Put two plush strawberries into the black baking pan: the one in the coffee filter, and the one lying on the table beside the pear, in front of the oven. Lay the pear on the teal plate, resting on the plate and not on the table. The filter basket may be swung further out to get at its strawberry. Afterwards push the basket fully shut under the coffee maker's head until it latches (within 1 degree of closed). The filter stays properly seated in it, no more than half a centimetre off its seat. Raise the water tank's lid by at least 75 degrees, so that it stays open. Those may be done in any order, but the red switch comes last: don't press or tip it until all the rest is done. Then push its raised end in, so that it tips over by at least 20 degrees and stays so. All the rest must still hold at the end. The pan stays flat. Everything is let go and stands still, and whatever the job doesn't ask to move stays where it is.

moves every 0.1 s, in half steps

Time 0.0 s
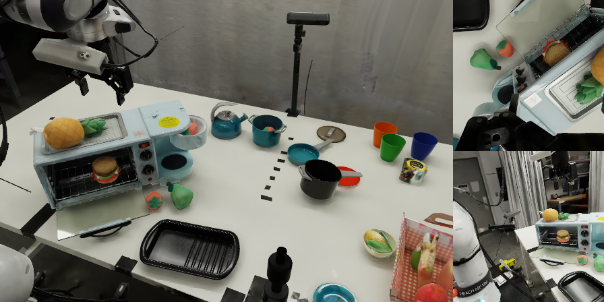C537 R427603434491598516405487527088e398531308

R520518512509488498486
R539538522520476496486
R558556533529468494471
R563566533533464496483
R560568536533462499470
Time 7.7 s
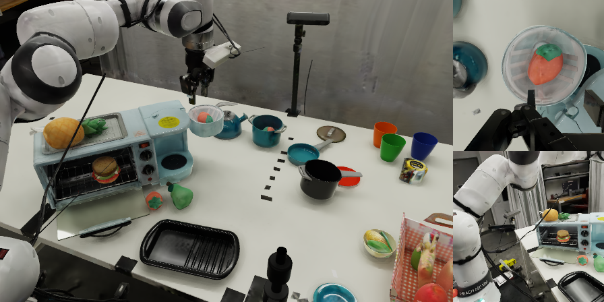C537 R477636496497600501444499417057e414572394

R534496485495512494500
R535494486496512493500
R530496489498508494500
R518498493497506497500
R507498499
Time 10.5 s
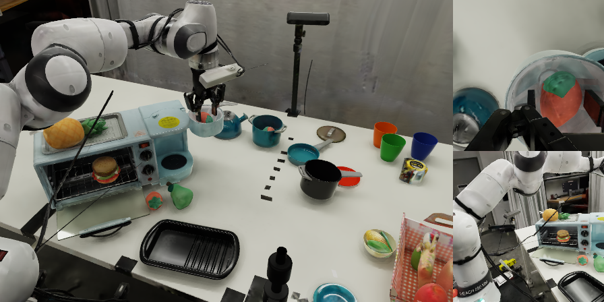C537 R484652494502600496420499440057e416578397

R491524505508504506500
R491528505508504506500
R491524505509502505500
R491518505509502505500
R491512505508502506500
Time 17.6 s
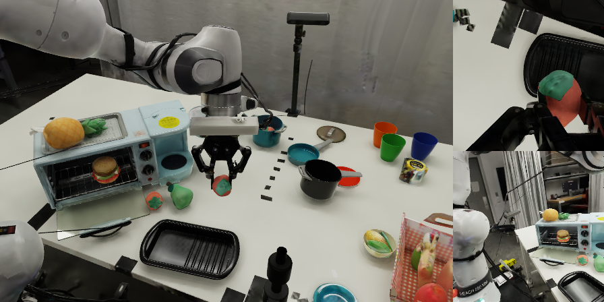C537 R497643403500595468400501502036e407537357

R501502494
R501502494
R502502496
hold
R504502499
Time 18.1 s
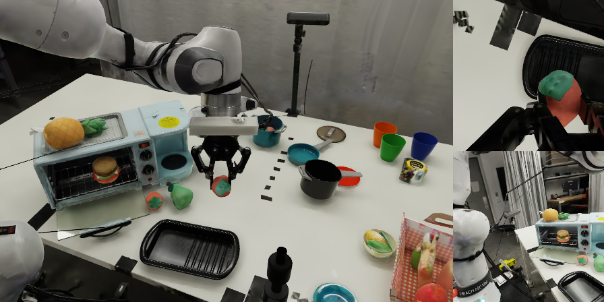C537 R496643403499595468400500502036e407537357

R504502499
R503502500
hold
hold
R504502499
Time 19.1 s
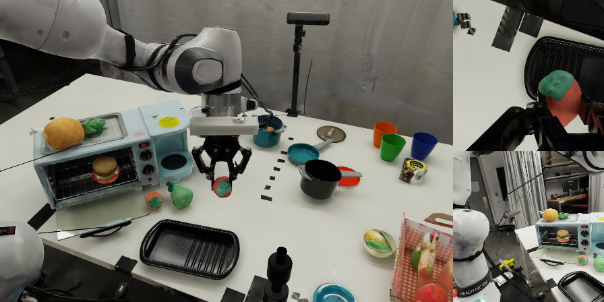C537 R497644403500594466400501502036e406537358

hold
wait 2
R493524495508486504490
R487548490514470507490
R482572484519458508490
R471588477522452511490
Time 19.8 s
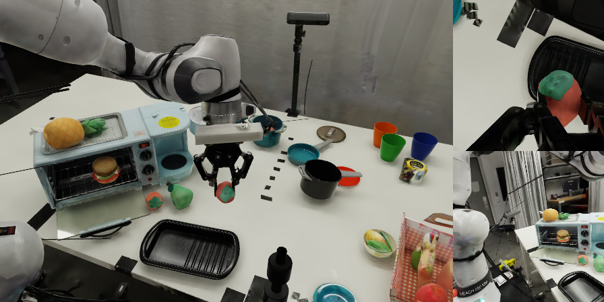C537 R499649401504595468401501489036e407537358

R459592479527450514490
R450592484530450517490
R449588488532448517490
R449586488532448517490
R450584489532450517490
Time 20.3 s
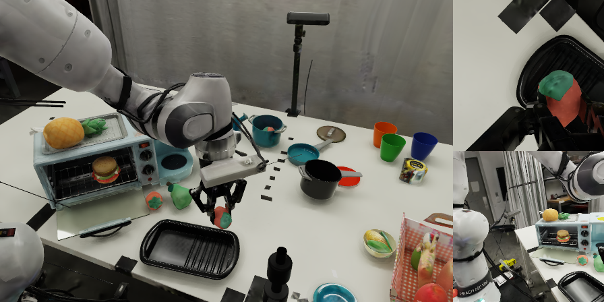C537 R496665396506598479409497458036e410536353

R450584492534452519490
R451584494534452516490
R457580491531454513490
R467558491522468508490
R478554492514480504490
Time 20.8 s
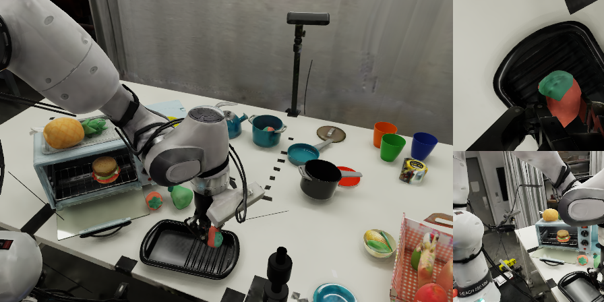C537 R490678394500600496424497435036e413536353

R485550497508490501490
R490550498506494498490
R492550494
R494544489502498499490
R494536489
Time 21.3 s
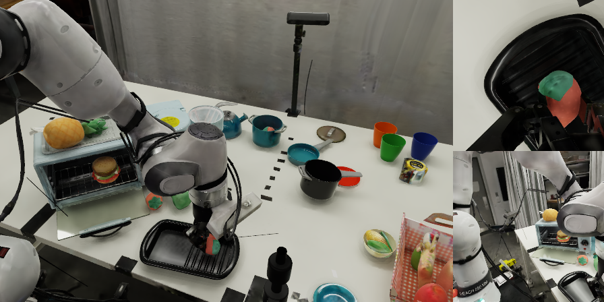C537 R488686394499600498428498431036e414539359

R496524493
R500518497
R502516499
R503516500
R503518500
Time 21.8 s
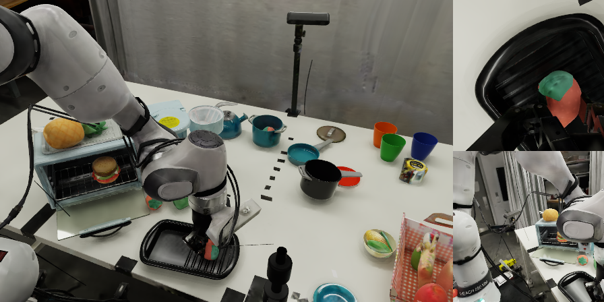C537 R487690394498600498428497431036e415541362

R504514499
R506508501
R506504501503500495525
R506502501503500495525
R504500502505500496525
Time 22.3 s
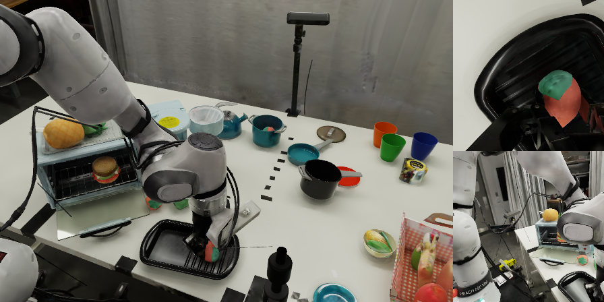C537 R488691394499600498428498430041e416542364

R503500500503500497520
R500502497503500497507
R499502496
R496502495
R493502495
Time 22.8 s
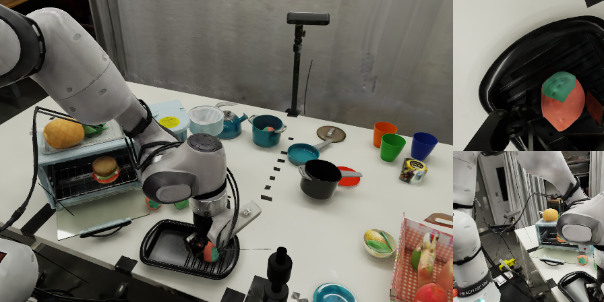C537 R489691394500600500428500430061e416542364

R495500497
R496500498
R497498500
hold
R497498503
R497498503
R497498503
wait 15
R498452501
R498410501
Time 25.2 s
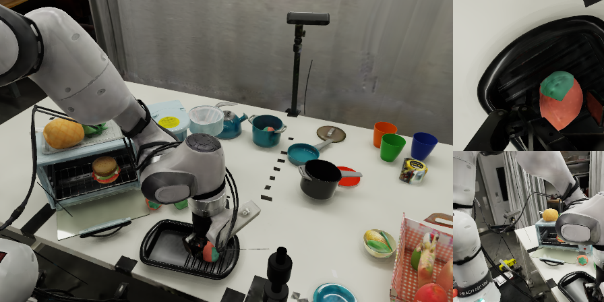C537 R488691394500600500428500430061e416541363

R485384525500504503500
R462376552505506506500
R447410574506508508510
R447444580506508508510
R456474575501508504509
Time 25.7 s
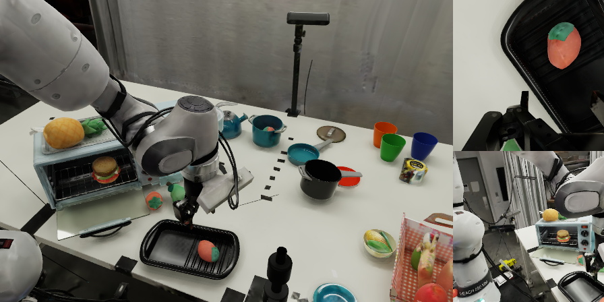C537 R482672406497600506427502431070e413533344

R467492573494508502507
R473498581493510501505
R477500589493510501506
R484502591492512499506
R488508590490512498506
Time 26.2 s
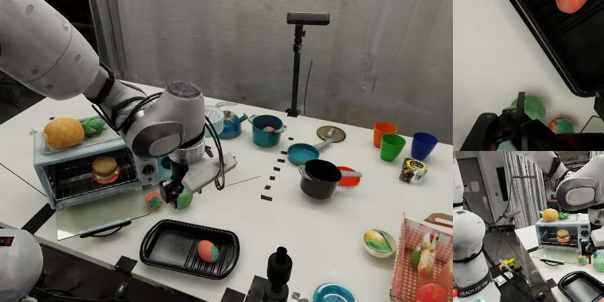C537 R473670419494599510425502433076e411533346

R491512587489512496506
R500516567487510497500
R503516557487508497506
R505516550487508497506
R505516547489508496506
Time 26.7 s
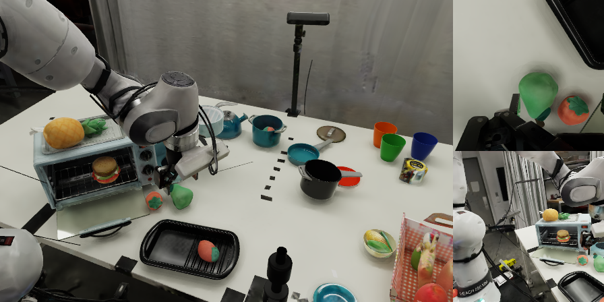C537 R468669431493599511423502436087e409535353

R504514546490508498500
R505516540490508498500
R507516533489506496500
R508518529489506496500
R508518529487506497500
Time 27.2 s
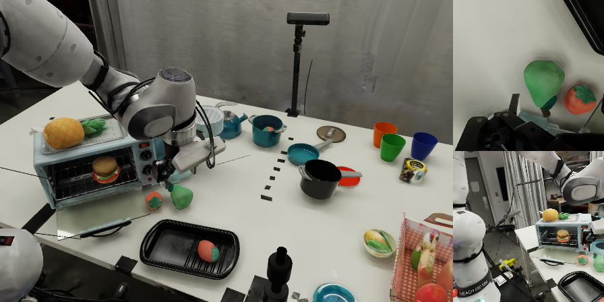C537 R466669437493599512423502437088e407536356

R507518531489506499500
R507518531490506498500
R510518525489506496500
R512520518489506496500
R514520514489506496500
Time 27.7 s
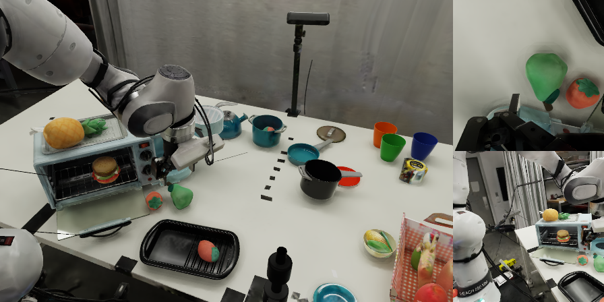C537 R465668439493599512422502437088e407537358

R513520513489506496500
R513518513489506496500
R513518513489506496500
R513520510489504496500
R512520505490502498500
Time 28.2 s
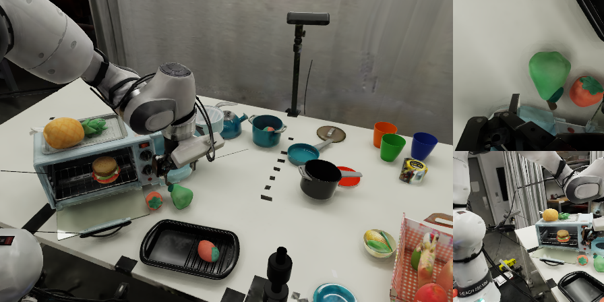C537 R466669441493599510421501439088e406538360

R510520500492500496500
R507514496
R503506495
R499498496
R499492496
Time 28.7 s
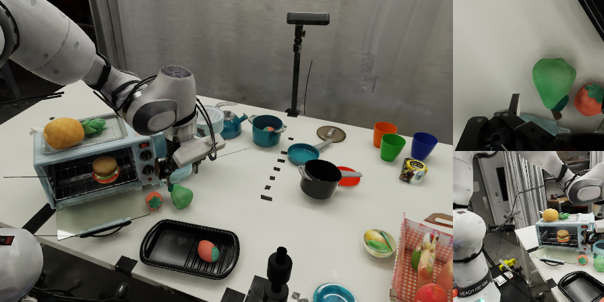C537 R467672441495600506421500439088e405540364

R497492497
R497492497
R495492497
R495492497
R493492498
R493492498
R493494498
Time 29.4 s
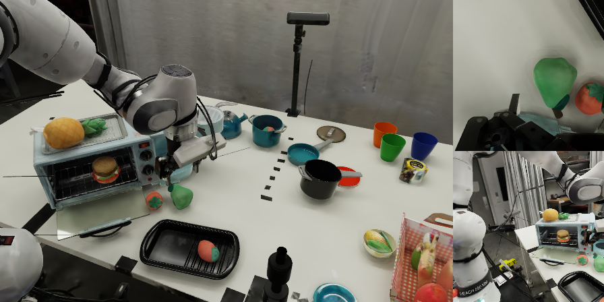C537 R467671442495600507421500439088e405540364

R493498495
R495500494
R496502493
R496504493
R499502496
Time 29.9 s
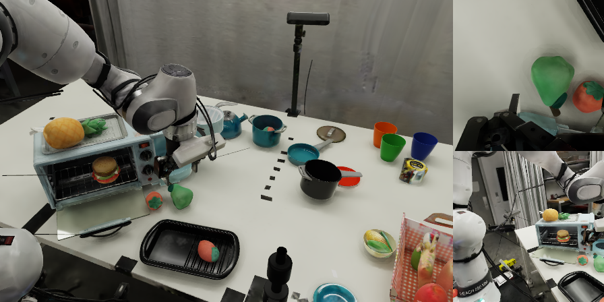C537 R467671441494600507420500439088e405540363

hold
hold
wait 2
R500530500500496500500
R497560503501494502500
R497576505503494500500
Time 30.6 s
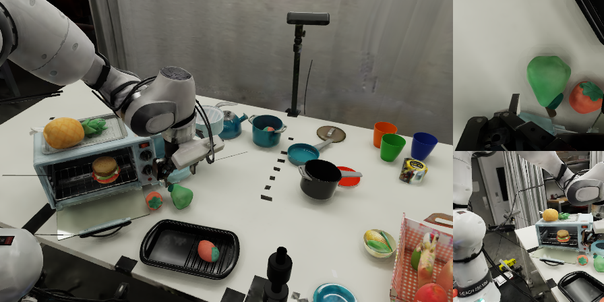C537 R465672441493599508421499438088e405540363

R502590509502494499500
R510592510
R513586510
R516578510499498498500
R516566513
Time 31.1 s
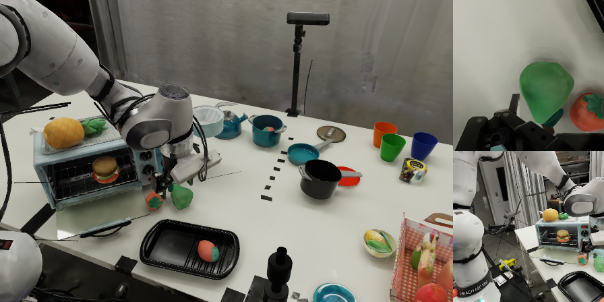C537 R463684440492599508424500436088e405544370

R517556514
R520548518
R518546519
R518546519
R518548519
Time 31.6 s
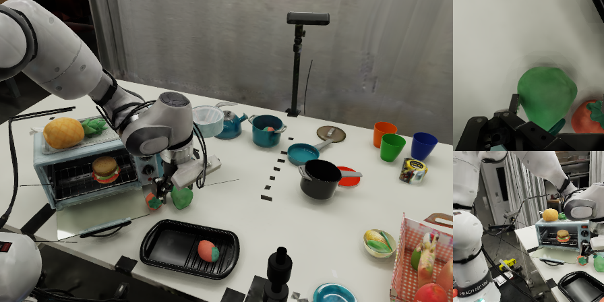C537 R463687440492599509424500435088e406545372

R518548519
R518542519
R518538519
R520534518
R518532516
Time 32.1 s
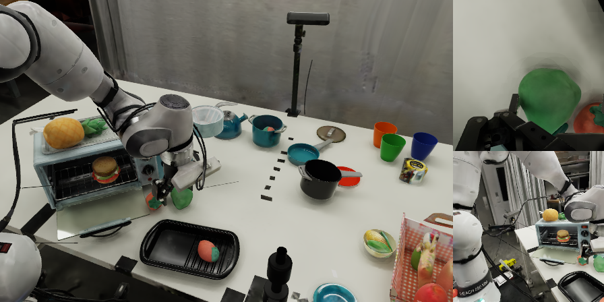C537 R463689440492599508424500435088e406546374

R518532516
R518532516
R516530513
R512528505
R507520502
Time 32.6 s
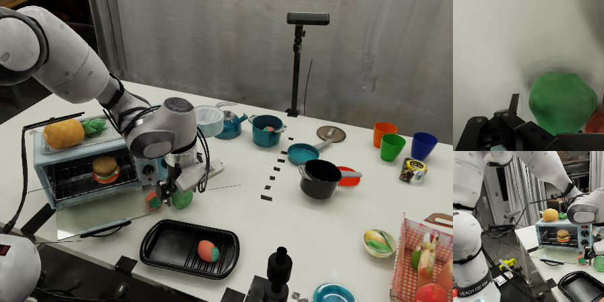C537 R465693442492599509424500436088e407549377

R502510499
hold
R496492498
R496488498
R496490498
R495490497
R495490497
R495490497
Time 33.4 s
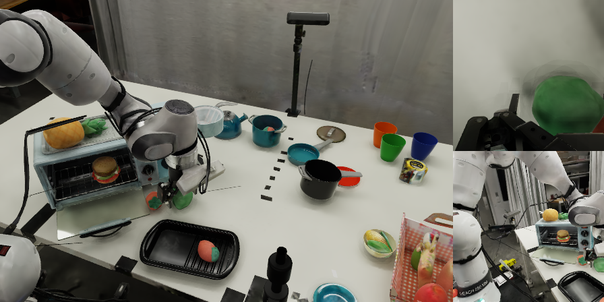C537 R465694443493599508424500435088e407551379

R495490497
R495492497
R495496494
R495498491
R494502489
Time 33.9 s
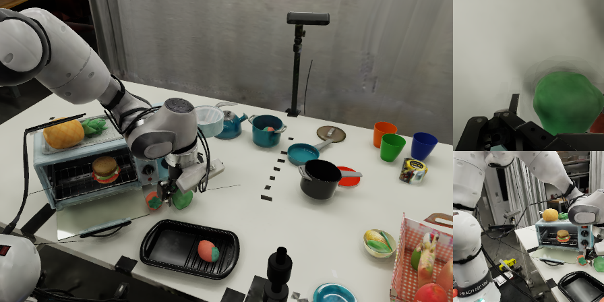C537 R465693443493599509424500436088e407550378

R495502491
R498500494
hold
hold
hold
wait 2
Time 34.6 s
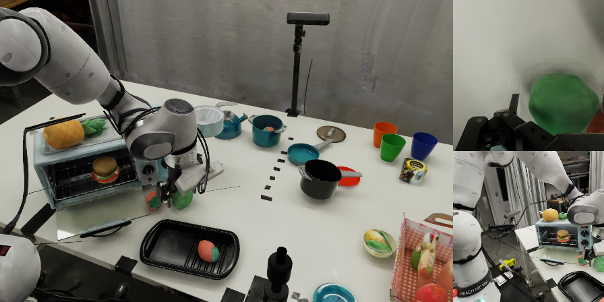C537 R465693442492599509423500436088e407550377

R500500500500498500460
R500500500500498500460
R500500500500498500460
R500500500500498500460
R500500500500498500460
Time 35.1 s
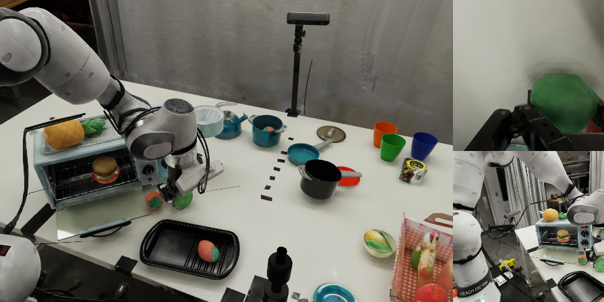C537 R465693442492599509424500435057e407550377

R500502500499500498460
R500502500500500500460
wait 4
R503454497
R505406496
R513364484
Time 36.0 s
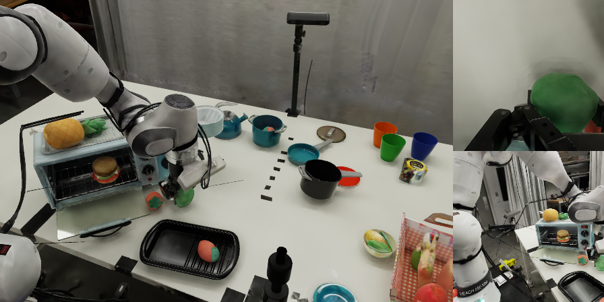C537 R467688442494599508425500434057e407547374

R517340476
R524364460501520504490
R533400449501536504490
R546444439500548503490
R556474436498552501490
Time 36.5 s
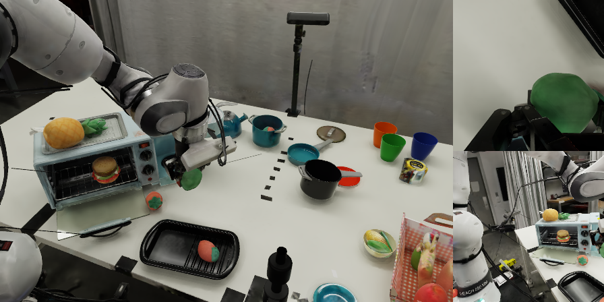C537 R473667436493599510417500444057e409537358

R543492455497540500490
R550496457497538497490
R558496457499542496490
R558494463499538496490
R567492455499540496490
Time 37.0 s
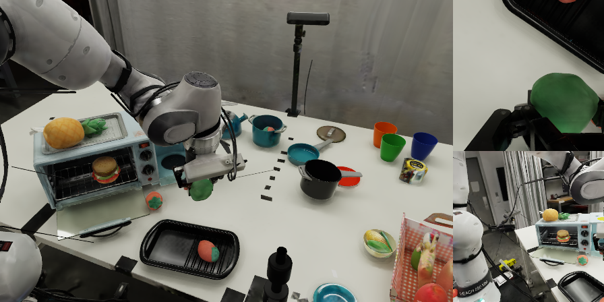C537 R482667425494599510405498468057e411536355

R573490450501544494490
R565490460501538494490
R568492457501540494490
R571492454499544496490
R565492462501540494490
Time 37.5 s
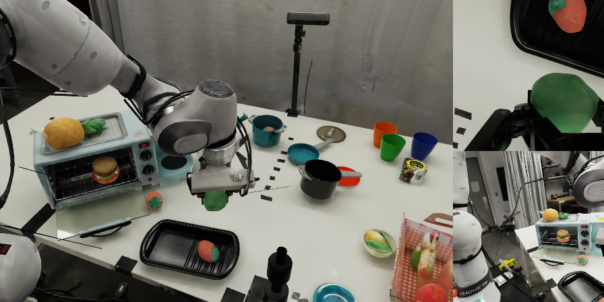C537 R493667415497599511400498492057e413536353

R571492457501542494490
R577494452501546494490
R569496461499540496490
R575498459499542496490
R581500457499546496490
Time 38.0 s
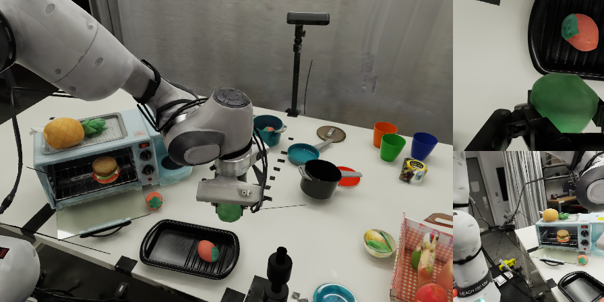C537 R501666406499599511401498512057e415536352

R576500466499542496490
R585502462498544494490
R594502460498546494490
R588502469496540493490
R596502463495544494490
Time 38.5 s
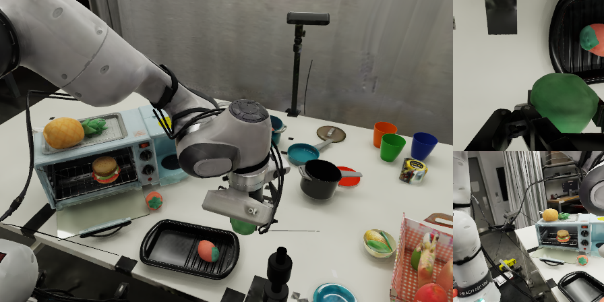C537 R510667396501599513407496536057e418537352

R599502460495548494490
R590502468493542495490
R593502462493542495490
R598502459495546497490
R589502466495540497490
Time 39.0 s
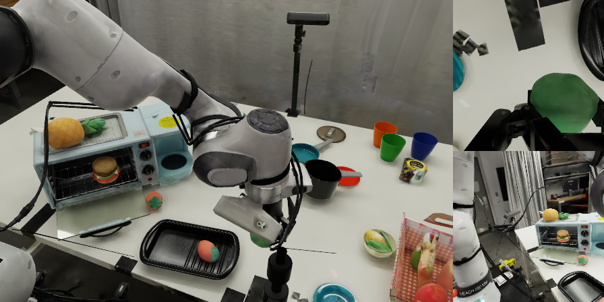C537 R521667387505599512419497558057e421539356

R592502461495542497490
R595502458495546497490
R586502466495540497490
R590504462493542498490
R597504457494546499490
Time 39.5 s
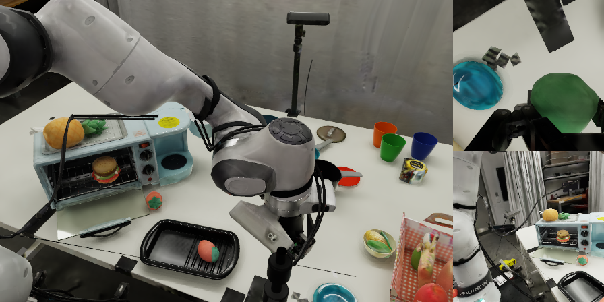C537 R532667377507599510435498576057e426543359

R587504465496540498490
R590506462495540497490
R587508465495540497490
R586508469496538498490
R570508481494528499490
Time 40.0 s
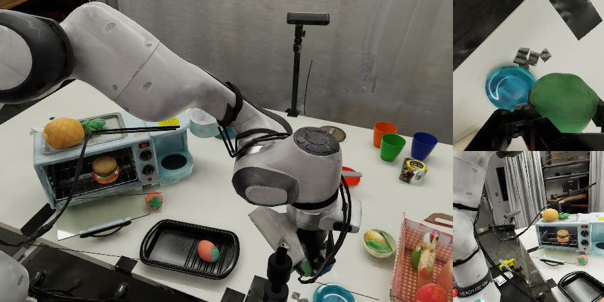C537 R543666367509599507456498590057e432547363

R565508485494524499490
R561510492496522498490
R557510494496522498490
R555510494496520498490
R552510497496518498490
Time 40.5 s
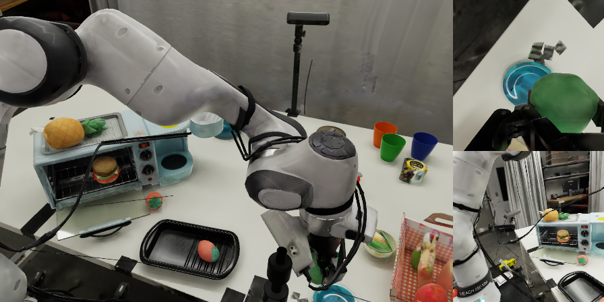C537 R549666363510599505467499594057e435550365

R550510498499516498490
R547510500499514498490
R547510500499514498490
R545510502499514498490
R541510505497510500490
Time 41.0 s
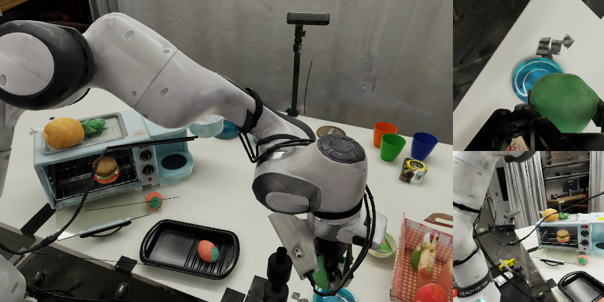C537 R551666360510599504472498596057e437552365

R536512509497508500490
R533512515496506498490
R530512514497506497490
R530512514
R530510514
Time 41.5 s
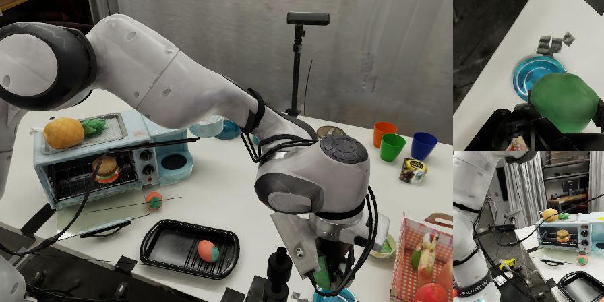C537 R553666360510599504475498597057e438553366

R529510510
R524510507
R514506501
R507502499
hold
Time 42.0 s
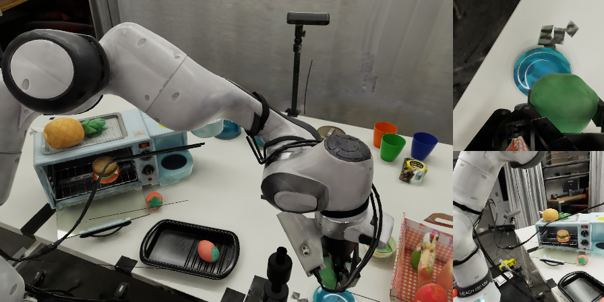C537 R556669361511599502476501597057e440556369

R496494501
R494492502
R494494502
R494494502
R494494502
R494494502
R494494502
R494494502
R494494502
R494496499
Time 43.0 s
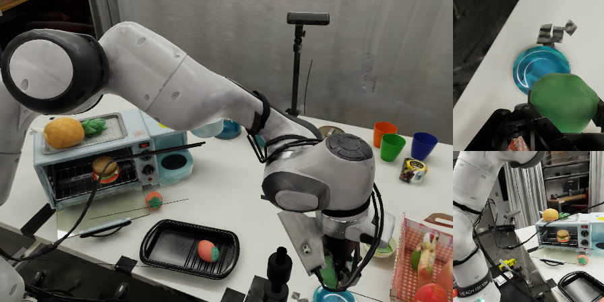C537 R557668362511599503476500597056e440556368

R494500499
R495502497
R495504497
R495504497
R496502498
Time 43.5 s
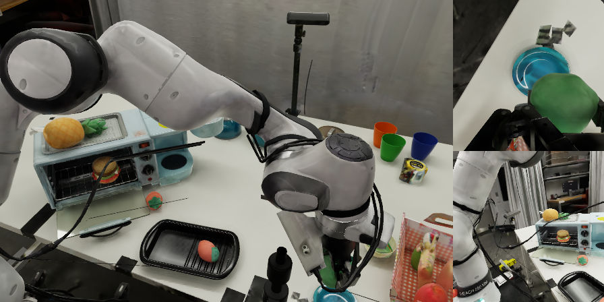C537 R556668361511599503476500597056e440556368

hold
hold
R509528498
R518556493
R528580490
R531576485
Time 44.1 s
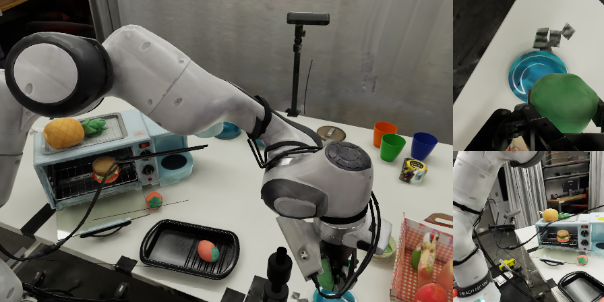C537 R556673362510599505477497597056e442557367

R533580481
R534576485493498498490
R535572492493498498490
R536566494495498497490
R536560494495498497490
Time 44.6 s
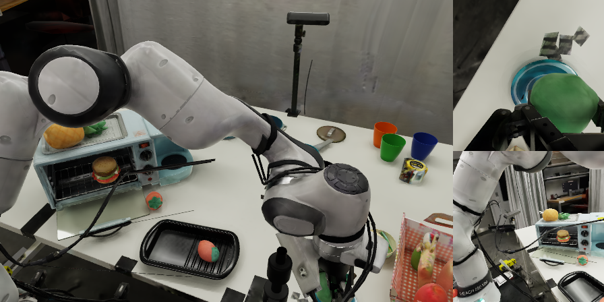C537 R556682360510599505477498597056e446561368

R535554492495496497490
R533546493496496498490
R533542493
R531542493
R531542493
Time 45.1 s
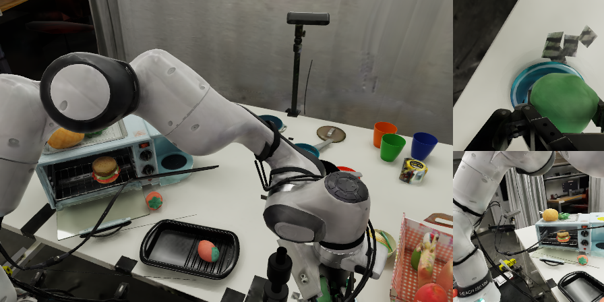C537 R557686360509599505476498597056e448564369

R528544493
R528540493
R528536493
R528530493495498497526
R529528494495498497526
